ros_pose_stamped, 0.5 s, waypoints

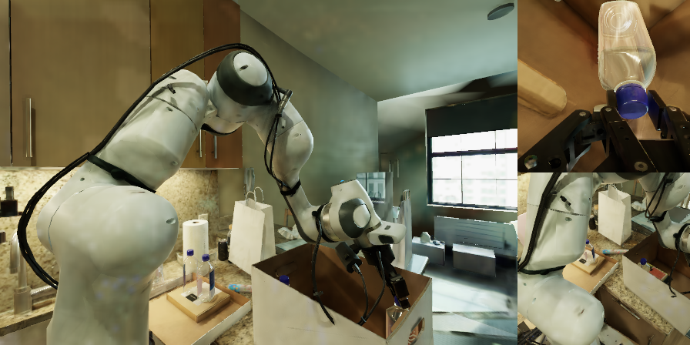R 568 -320 203, 18 -36 -92, 88 48 -1, 31. Camera -105 -348 547, 81 59 0, 59 -81 -2
pose: {position: {x: 0.5681, y: -0.3199, z: 0.2034}, orientation: {x: 0.501, y: 0.841, z: -0.109, w: 0.174}}
gripper: {position: 0.0306}

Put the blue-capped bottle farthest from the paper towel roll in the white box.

pose: {position: {x: 0.5827, y: -0.3307, z: 0.1879}, orientation: {x: 0.491, y: 0.844, z: -0.110, w: 0.185}}
gripper: {position: 0.0000}
